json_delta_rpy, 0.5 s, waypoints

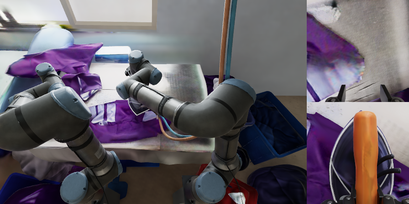R 539 42 160, -1 -1 -100, 52 -85 0, 29. L 494 493 114, 0 0 -100, 25 97 0, 55. Camera -82 -28 992, 56 -2 -83, -1 -100 2

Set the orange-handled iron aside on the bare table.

{"right": {"position": {"x": 81.4, "y": -219.2, "z": 4.3}, "rotation": {"roll": 0.4, "pitch": -0.4, "yaw": -0.5}, "grip": 0.00}, "left": {"position": {"x": 0.0, "y": 0.0, "z": -0.1}, "rotation": {"roll": 0.0, "pitch": 0.0, "yaw": 0.1}, "grip": 0.63}}
